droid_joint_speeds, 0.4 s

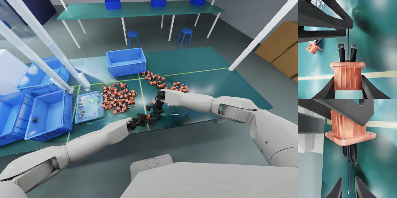R joints -50 -37 83 80 -8 -35 70, 477 -94 84, -36 24 -90, 93 7 -36, 17. L joints 41 43 -88 -99 -5 18 10, 473 -12 93, 41 -61 -68, -79 13 -60, 32. Torso joints -182. Base. Head -12 57. Camera 170 45 852, 53 -12 -84, -20 -98 2

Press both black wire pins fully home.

[-0.03, -0.08, 0.00, 0.03, 0.00, 0.06, 0.05, 0.80, 0.00, 0.00, 0.00, 0.01, 0.00, -0.03, 0.00, 1.00, 0.000, 0.000, 0.000, 0.000, 0.00, 0.00]
